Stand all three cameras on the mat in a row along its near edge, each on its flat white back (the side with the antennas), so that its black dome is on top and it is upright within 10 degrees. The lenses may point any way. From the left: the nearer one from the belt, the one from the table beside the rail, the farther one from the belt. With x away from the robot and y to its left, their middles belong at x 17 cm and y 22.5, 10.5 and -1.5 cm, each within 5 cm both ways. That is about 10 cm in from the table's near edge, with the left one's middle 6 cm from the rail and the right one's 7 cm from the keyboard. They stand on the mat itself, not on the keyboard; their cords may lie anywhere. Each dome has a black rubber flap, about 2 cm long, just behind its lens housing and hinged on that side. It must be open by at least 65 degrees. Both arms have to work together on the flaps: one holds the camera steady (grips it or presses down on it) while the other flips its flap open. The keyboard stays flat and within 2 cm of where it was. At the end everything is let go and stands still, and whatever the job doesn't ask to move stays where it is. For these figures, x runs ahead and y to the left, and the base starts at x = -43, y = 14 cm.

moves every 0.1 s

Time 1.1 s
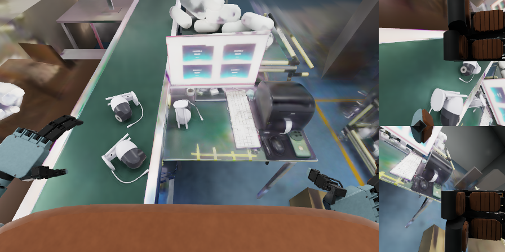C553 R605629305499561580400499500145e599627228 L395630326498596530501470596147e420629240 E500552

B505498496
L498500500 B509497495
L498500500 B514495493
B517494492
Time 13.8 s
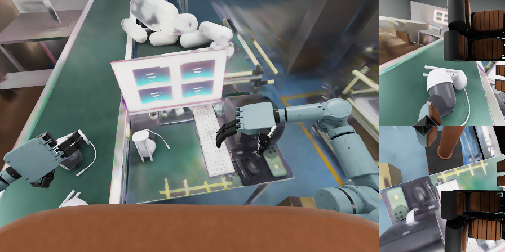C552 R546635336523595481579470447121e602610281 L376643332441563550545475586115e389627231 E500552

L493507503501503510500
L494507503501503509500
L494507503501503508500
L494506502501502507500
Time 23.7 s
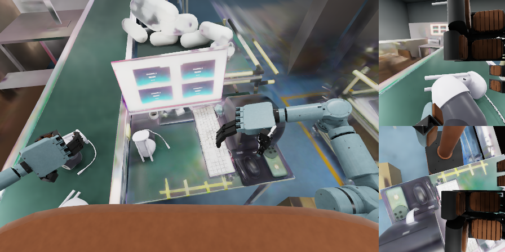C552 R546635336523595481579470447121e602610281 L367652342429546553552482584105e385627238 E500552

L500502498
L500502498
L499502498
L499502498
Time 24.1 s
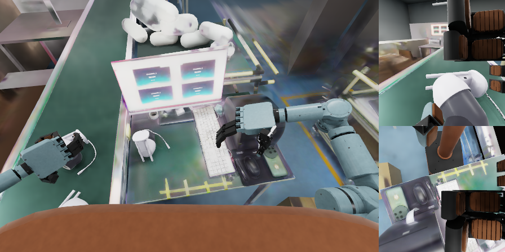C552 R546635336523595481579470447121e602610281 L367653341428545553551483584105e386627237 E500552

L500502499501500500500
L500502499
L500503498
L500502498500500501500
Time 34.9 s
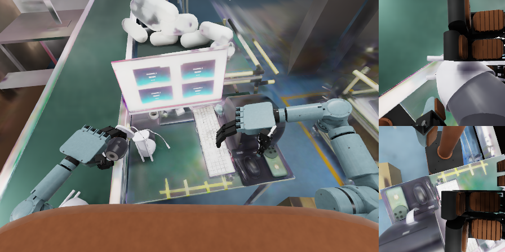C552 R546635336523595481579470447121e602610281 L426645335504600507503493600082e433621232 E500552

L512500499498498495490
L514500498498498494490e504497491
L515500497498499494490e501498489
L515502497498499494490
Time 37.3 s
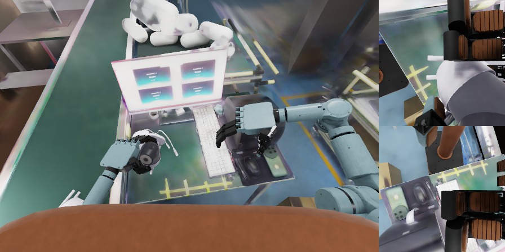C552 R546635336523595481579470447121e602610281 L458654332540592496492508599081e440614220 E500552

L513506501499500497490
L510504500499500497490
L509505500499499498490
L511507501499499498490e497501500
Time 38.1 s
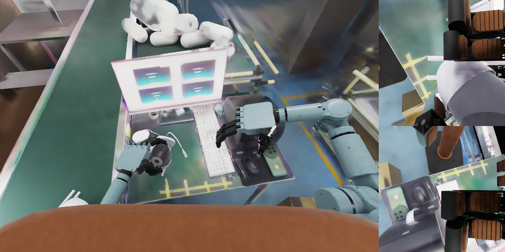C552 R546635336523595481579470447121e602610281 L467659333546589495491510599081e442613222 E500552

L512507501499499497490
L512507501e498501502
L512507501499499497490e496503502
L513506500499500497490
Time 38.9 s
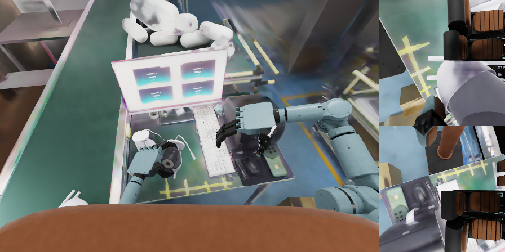C552 R546635336523595481579470447121e602610281 L478666333552585494489514599080e445612228 E500552

L512506501500499498490e495504504
L513506500500500497490
L512507501499500497490
L512507501499499497490
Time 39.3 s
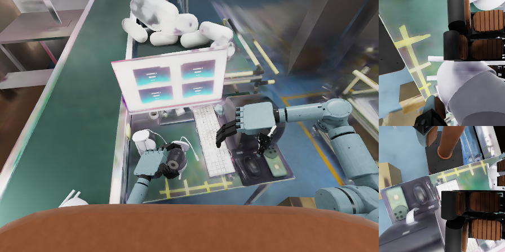C552 R546635336523595481579470447121e602610281 L483669333555583493489515598080e445613230 E500552

L512507501499499497490
L511507501
L511507501500499498490
L512507501499499497490
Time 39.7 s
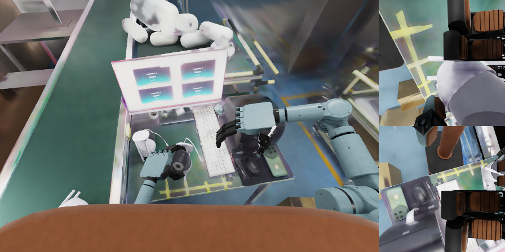C552 R546635336523595481579470447121e602610281 L488672333558581493489516598080e446612235 E500552

L512507502499500497490
L510505502
L508508501500499498490
L506511501
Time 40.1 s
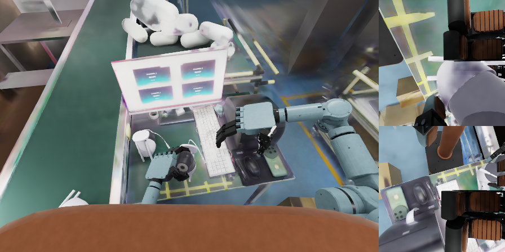C552 R546635336523595481579470447121e602610281 L492675333560580493489517598080e446612241 E500552

L505510501
L505509501499500499490
L504509501
L504507502e497496531
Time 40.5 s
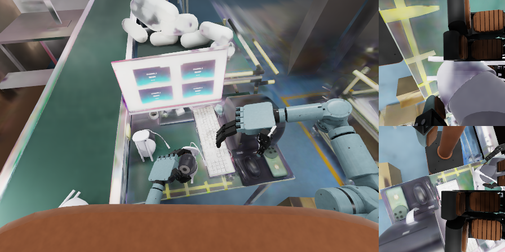C552 R546635336523595481579470447121e602610281 L494680333561579493488518598080e444612250 E500552

L503506502e494495538
L502505501
L500506502
L500507500
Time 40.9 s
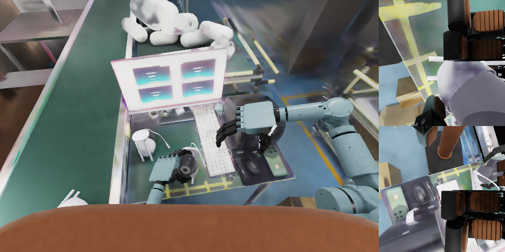C552 R551633333523596481579471446121e607608278 L500680331561579492489518598080e448609256 E500552

L500506500
L500505501e499505506
L500505500e498503509
L500504500
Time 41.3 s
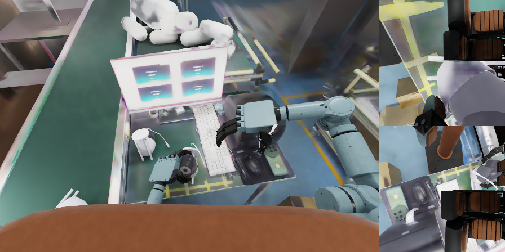C552 R551631333523596481579471446121e607607278 L500680330561579492489518598080e447609258 E500552

R500498500 L500504501
L500504501
L500503500
L500503500e498502507
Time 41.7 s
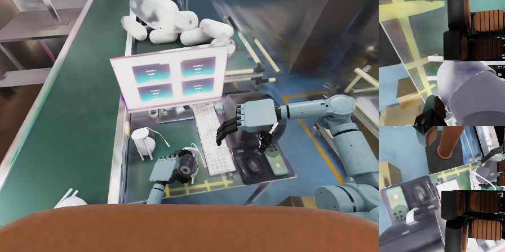C552 R548633336523596481580471447121e605610282 L497682333561579492489519598080e445611261 E500552

L500503500e497504508
L500503501
L500503500
L500503500e497504506
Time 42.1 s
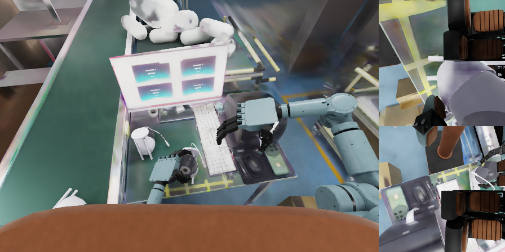C552 R548631336523596481579471447121e605609283 L497683333561579492488518598080e444611262 E500552

L500503500e496503508
L500502501
L500503500
L500504500e496505506
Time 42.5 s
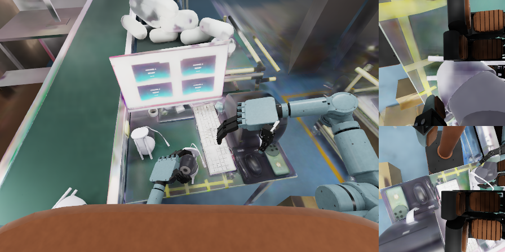C552 R548631336523596481579470447121e605609283 L497683333561579492488518598080e444611264 E500552

L500503500e494504507
L499502501
hold
hold
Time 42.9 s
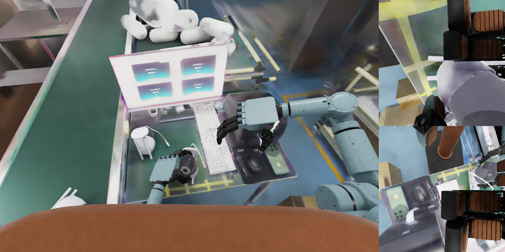C552 R542632332523596481579471446121e599611278 L491685330561579492489518598080e436613262 E500552

hold
hold
hold
hold
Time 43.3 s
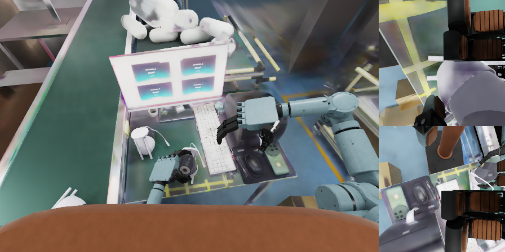C552 R542632332523596481579471446121e599611278 L491685330561579492489518598080e436613262 E500552

hold
hold
hold
hold
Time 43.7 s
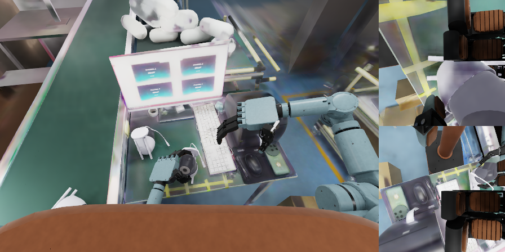C552 R542632332523596481579470446121e599611278 L491685330561579492489518598080e436613262 E500552

hold
L500501500
L501502500501499500490
L501503500
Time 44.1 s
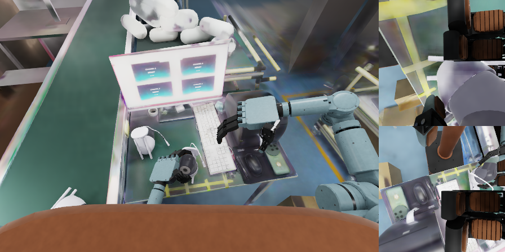C552 R542631332523595481579470446121e599610279 L491685330561579493488517598080e436614262 E500552

L501504500e493507505
L500503500501499500490e492505504
L499503501
L501503500500499501490
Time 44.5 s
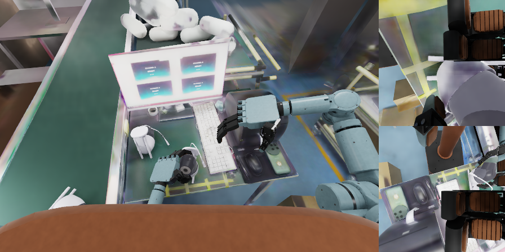C552 R542630332523596481579471446121e599610279 L492684330560579494487517598080e434614263 E500552

L501502500
L501502500501499500490e493507501
L500503500e492508501
L499504501500499500490
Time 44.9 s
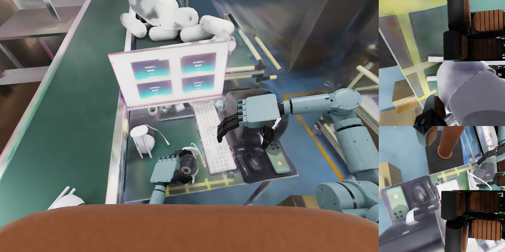C552 R548627335523596481579470446121e604608282 L498682333560580495486516598080e439613266 E500552

L500503500
L500503500501499501490
L500503500
L501504500
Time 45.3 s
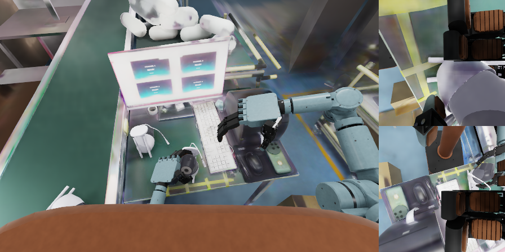C552 R548626335523596481579470446121e605608282 L498682333559581496485515598080e439613265 E500552

L500503500
L500503500
L500503500
L500503501
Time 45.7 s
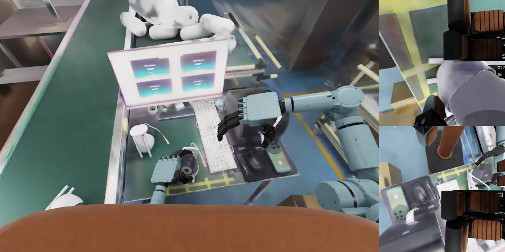C552 R549624336523596482580471447121e606607284 L499681333559581497484515598080e442612265 E500552

L500503501
L500503500
L500503500
L500503500
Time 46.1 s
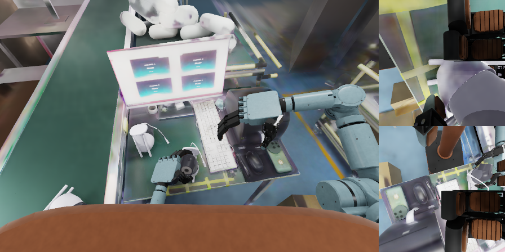C552 R549623336523596482580471447121e606606285 L499681333559581497484515598080e442612265 E500552

L500503500
L500503500
L500503500
L500503501
